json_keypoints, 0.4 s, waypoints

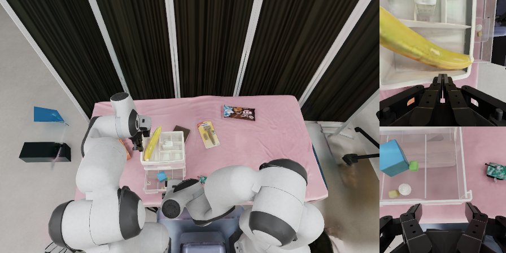R 231 108 97, 43 -1 -90, -1 -100 0, 65. L 409 284 246, -19 -6 -98, -98 -1 19, 2. Camera -99 26 1244, 53 1 -85, -1 -100 -2
{"right": {"points": [178.6, 109.7, 205.1, 231.3, 151.2, 96.9, 230.2, 65.8, 97.3]}, "left": {"points": [431.7, 291.5, 363.9, 398.8, 283.8, 248.3, 420.1, 284.0, 244.3]}}

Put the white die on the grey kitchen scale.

{"right": {"points": [172.8, 112.7, 207.6, 219.7, 163.4, 96.4, 216.5, 58.7, 96.6]}, "left": {"points": [429.3, 291.8, 355.7, 394.2, 283.4, 240.8, 414.2, 283.5, 236.5]}}
